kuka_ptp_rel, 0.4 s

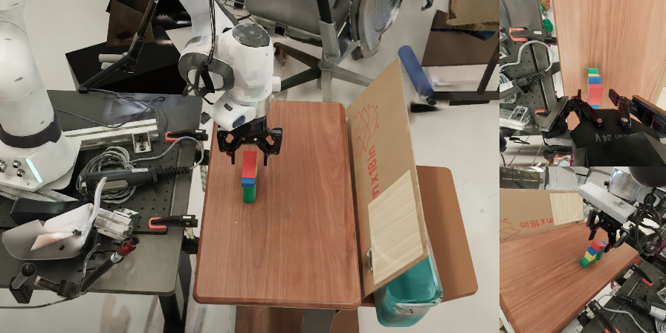R joints 28 15 -25 -141 11 155 82, 477 10 90, -1 -1 -100, 100 2 -1, 68. Camera 546 -842 1080, -5 64 -76, 100 8 0

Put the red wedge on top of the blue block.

PTP_REL {A1 2.34, A2 -8.66, A3 -3.55, A4 -1.16, A5 -8.30, A6 -6.47, A7 5.84}
GRIP(88.4)
